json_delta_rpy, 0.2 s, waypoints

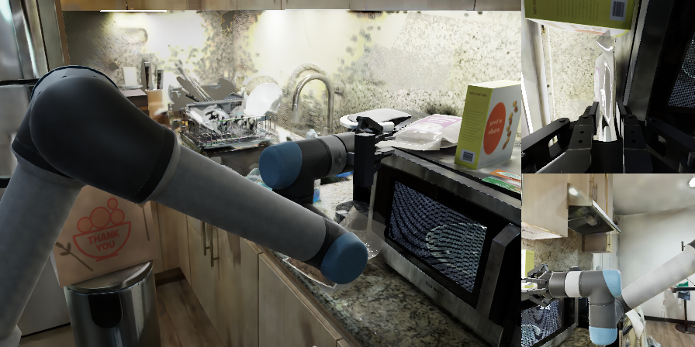R 754 296 319, 94 33 -5, -1 -12 -99, 21. Camera 262 -442 580, 27 89 -36, 96 -29 0

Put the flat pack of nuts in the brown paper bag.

{"arm": {"position": {"x": 19.9, "y": 6.7, "z": -2.0}, "rotation": {"roll": 0.0, "pitch": 0.2, "yaw": 0.0}, "grip": 0.23}}
